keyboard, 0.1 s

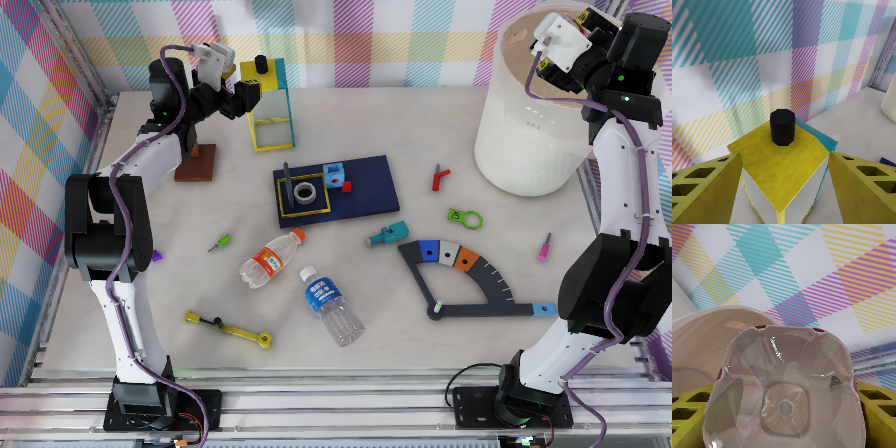R 372 581 686, -11 29 95, 50 -81 30, 64. L -190 718 755, 59 19 78, 80 -1 -60, 62. Camera 948, -1 87 50, 100 1 0

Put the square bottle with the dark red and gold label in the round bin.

R> x7
